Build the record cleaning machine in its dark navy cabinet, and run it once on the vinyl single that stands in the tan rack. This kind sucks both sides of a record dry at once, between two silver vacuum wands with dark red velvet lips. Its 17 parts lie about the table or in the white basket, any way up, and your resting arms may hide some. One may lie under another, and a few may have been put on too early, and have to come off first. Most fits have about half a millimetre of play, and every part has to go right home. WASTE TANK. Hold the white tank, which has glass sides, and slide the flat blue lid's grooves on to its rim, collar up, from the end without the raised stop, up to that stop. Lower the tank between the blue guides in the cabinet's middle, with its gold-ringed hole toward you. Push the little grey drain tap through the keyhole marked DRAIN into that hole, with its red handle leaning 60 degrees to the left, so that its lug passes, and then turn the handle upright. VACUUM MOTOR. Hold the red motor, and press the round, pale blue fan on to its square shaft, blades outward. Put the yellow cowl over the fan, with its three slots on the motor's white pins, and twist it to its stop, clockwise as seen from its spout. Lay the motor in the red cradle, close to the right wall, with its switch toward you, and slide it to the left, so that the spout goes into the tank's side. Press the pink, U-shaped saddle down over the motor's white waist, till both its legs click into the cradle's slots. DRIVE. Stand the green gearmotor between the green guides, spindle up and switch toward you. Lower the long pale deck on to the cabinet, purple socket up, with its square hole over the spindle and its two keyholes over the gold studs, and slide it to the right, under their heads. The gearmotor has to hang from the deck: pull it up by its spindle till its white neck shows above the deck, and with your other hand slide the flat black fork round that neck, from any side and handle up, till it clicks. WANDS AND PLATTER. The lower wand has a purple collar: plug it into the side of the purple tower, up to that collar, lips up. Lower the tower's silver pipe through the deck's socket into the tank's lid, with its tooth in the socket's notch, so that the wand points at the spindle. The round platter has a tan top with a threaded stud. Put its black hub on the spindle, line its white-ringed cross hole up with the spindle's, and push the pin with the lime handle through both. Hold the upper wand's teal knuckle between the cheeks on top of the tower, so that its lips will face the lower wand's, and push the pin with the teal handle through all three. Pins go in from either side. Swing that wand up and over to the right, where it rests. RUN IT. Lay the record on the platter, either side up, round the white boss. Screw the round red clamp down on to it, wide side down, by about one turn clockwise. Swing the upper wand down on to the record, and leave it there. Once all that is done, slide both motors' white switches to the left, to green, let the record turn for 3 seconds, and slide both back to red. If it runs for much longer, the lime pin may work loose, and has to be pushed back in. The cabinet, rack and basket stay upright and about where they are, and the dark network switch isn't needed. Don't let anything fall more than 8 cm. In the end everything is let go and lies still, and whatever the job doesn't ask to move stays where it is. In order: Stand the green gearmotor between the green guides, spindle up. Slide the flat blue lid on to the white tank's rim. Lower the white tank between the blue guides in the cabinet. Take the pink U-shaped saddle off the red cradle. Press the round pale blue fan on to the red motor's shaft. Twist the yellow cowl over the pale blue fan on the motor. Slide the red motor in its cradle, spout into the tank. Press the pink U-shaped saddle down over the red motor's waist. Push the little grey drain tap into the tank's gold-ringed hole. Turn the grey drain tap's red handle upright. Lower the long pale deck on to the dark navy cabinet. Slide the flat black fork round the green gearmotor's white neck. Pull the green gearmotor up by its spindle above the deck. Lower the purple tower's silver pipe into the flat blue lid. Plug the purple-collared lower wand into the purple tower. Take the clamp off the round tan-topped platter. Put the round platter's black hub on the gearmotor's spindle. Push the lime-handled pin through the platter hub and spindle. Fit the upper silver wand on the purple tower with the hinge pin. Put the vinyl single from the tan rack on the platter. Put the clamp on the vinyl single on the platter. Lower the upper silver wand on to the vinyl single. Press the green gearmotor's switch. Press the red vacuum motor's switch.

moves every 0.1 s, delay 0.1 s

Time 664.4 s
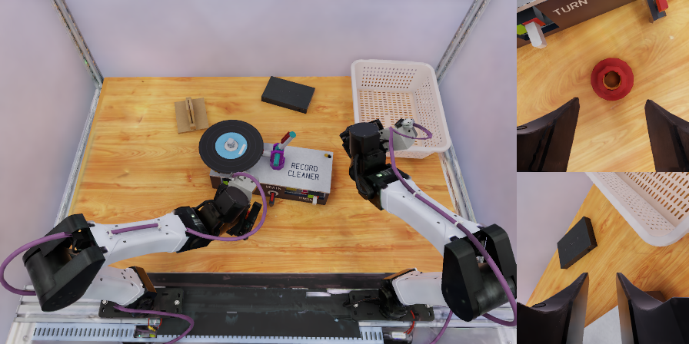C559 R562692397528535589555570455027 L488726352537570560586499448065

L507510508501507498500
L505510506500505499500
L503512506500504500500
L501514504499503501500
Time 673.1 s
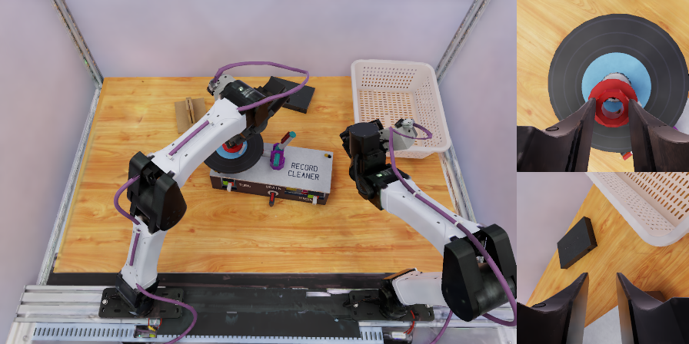C559 R562692397528535589555570455027 L480693393459575553581503558032

L496493509506499501490
L497494508505499501490
L497494507504499501490
L498494505503499501490
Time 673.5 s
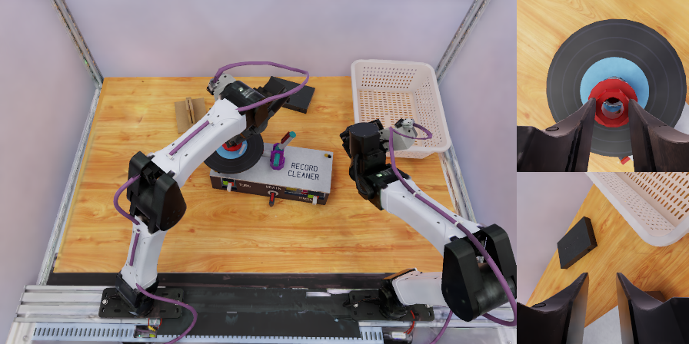C559 R562692397528535589555570455027 L480693394459573554581502559032

L499494503
L501495501
L502496501
L502496500
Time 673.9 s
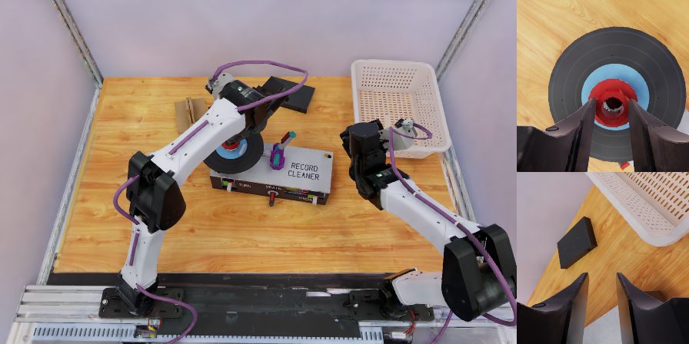C559 R562692397528535589555570455027 L479692396457571555580502560032

L502497500
L502498499
hold
hold
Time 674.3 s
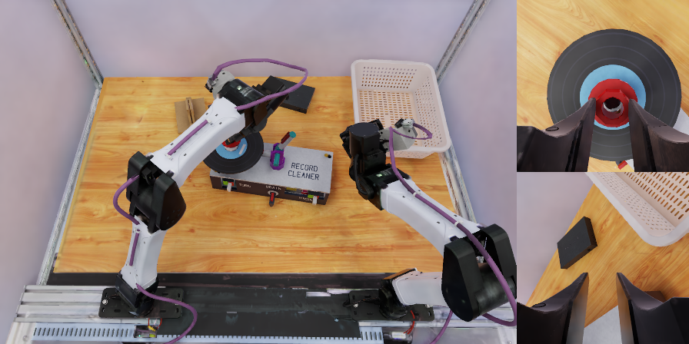C559 R562692397528535589555570455027 L479691396458571556580500560032

hold
L500502499
L500502499
L500502500
L500502500
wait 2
L500502500
L501505500499501499490
L501507500498501498490
L501509500
L501510499
L500511498
L500510498
